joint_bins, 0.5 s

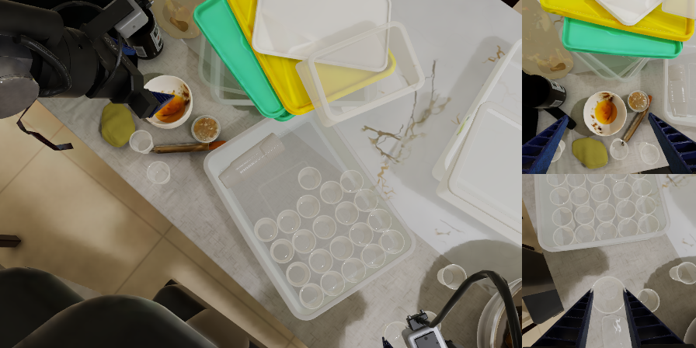R joints 33 -89 -10 -141 -79 40 -113, 229 -244 112, 27 46 -84, 86 -51 0, 40. L joints -3 38 25 -138 53 101 86, 345 312 178, 55 -16 -82, -27 -96 1, 103. Camera 186 -15 821, 19 13 -97, 57 -82 0

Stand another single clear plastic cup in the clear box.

45 133 196 126 155 146 170 93 128 128 128 128 128 128 128 255
